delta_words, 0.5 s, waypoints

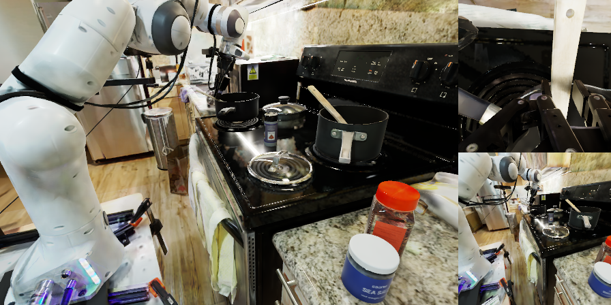R -64 199 988, -34 93 -14, -32 2 95, 29. Camera 307, -3 44 90, 100 6 0

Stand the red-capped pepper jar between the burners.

R right 30 up 40 near 40 tipaway 0 open 34
